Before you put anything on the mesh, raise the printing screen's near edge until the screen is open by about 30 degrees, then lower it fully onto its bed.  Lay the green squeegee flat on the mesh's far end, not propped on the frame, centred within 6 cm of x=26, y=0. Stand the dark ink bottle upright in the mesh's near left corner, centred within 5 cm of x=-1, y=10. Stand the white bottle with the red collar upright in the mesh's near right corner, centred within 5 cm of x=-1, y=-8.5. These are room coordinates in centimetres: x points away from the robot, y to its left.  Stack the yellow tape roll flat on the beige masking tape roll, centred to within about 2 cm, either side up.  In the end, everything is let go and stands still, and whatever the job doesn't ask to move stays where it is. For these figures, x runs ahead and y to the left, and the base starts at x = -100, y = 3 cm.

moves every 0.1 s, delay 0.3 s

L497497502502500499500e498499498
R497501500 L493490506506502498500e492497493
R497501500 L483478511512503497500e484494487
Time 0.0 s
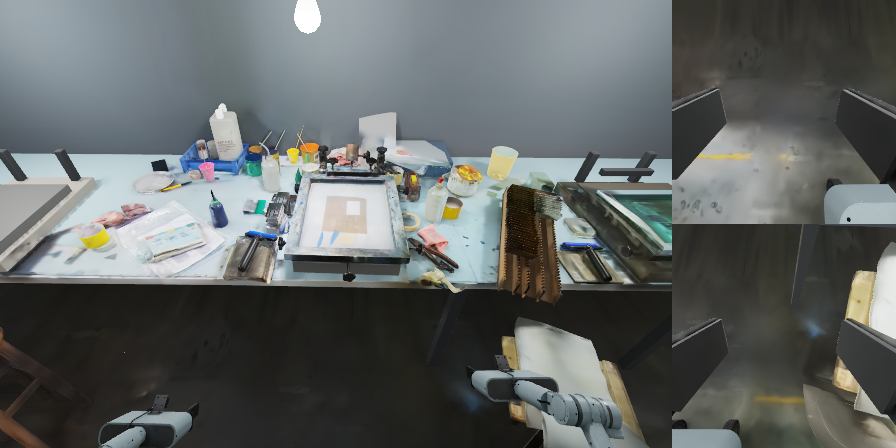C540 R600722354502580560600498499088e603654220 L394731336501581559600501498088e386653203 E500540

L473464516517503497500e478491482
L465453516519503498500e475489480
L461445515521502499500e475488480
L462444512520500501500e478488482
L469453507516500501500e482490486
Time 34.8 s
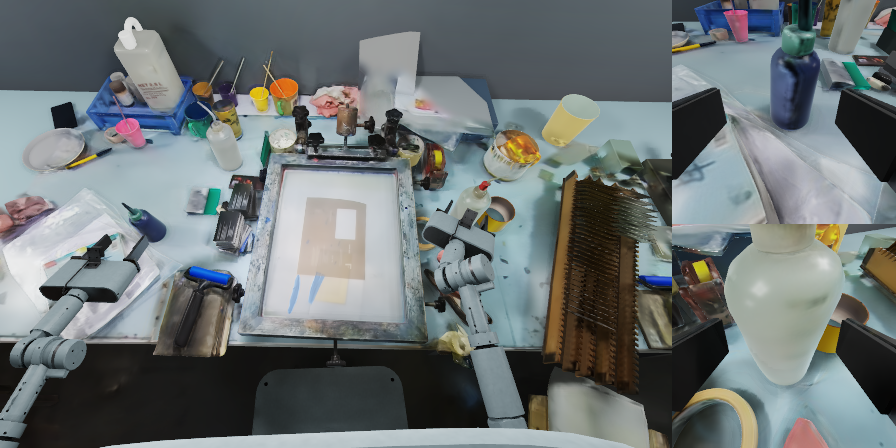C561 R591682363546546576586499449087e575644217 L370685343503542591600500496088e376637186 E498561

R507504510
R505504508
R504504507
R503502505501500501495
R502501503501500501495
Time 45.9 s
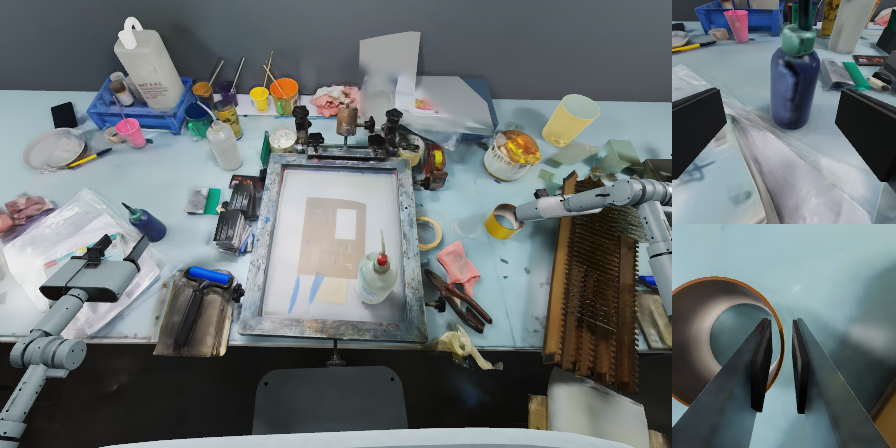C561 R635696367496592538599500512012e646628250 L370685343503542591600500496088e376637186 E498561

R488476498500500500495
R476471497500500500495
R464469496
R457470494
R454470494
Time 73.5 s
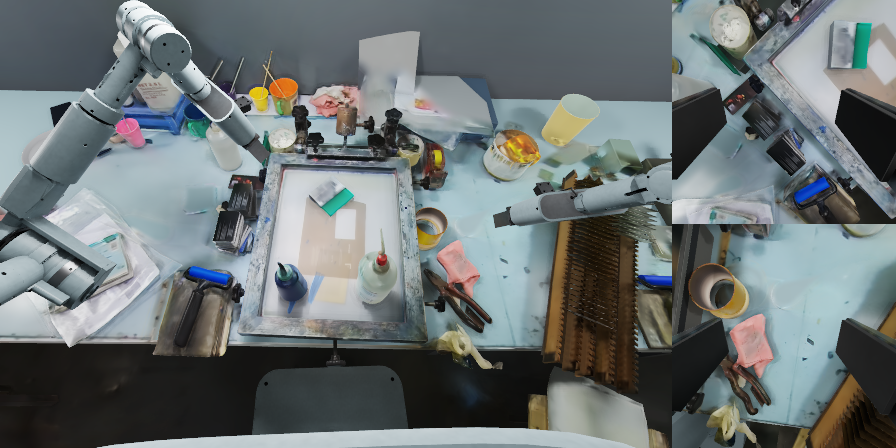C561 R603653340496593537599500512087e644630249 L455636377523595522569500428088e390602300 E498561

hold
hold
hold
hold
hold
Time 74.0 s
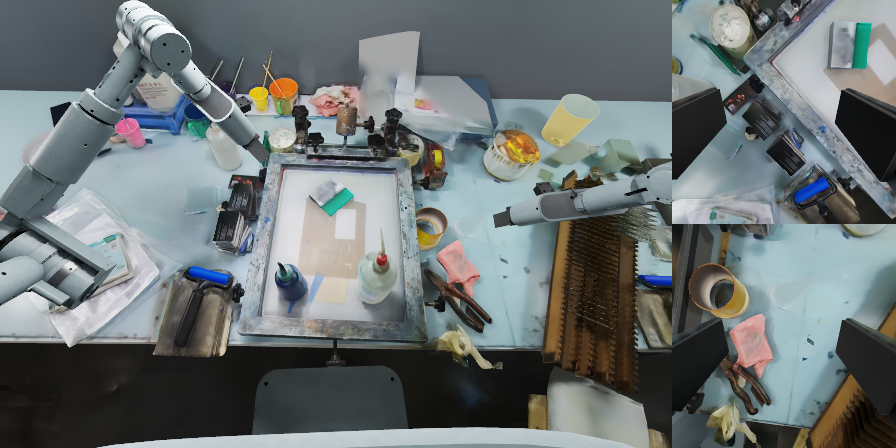C561 R603653340496593537599500512087e644630249 L455636377523595522569500428088e390602300 E498561

hold
hold
hold
hold
hold
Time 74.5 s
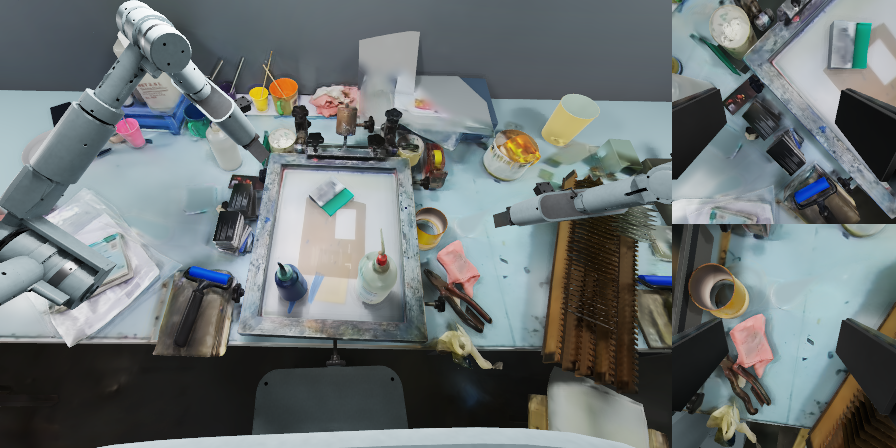C561 R603653340496593537599500512087e644630249 L455636377523595522569500428088e390602300 E498561

done
